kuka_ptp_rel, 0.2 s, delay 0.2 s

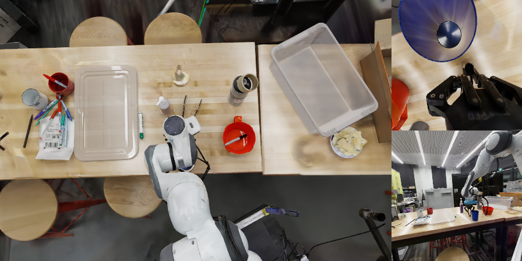R joints 8 17 -18 -131 10 146 29, 514 -100 33, -4 0 -100, 74 67 -3, 22. Camera 349 -83 1401, 12 -7 -99, -50 -86 0

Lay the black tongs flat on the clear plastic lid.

PTP_REL {A1 -0.13, A2 0.55, A3 0.13, A4 0.15, A5 0.35, A6 0.38, A7 -0.28}
GRIP(0.0)
